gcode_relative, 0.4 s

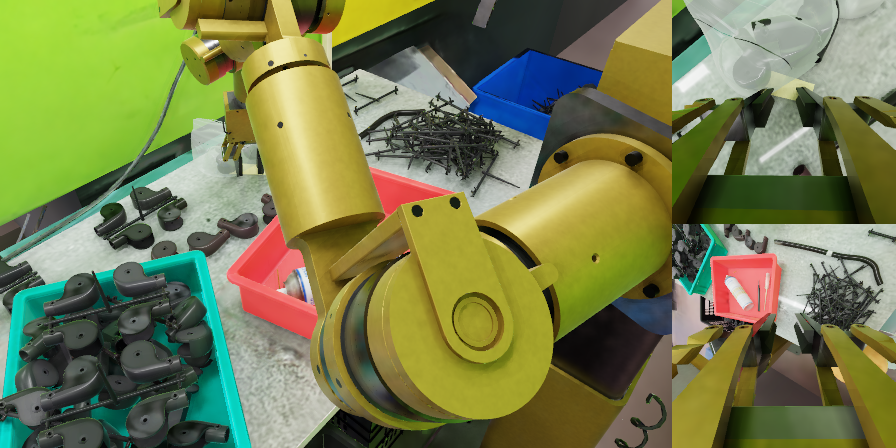R 314 -185 327, 4 39 -92, 36 -87 -35, 24. L 627 79 19, 36 -21 -91, -58 -81 -5, 30. Camera -78 635 670, 48 -56 -67, -76 -65 1

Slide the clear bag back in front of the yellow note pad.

T1 G91 G1 X0.0 Y0.0 Z0.0 A0.0 B0.0 C0.0 S25.1
T2 G91 G1 X-9.8 Y6.4 Z16.4 A0.0 B0.1 C-0.1 S29.8
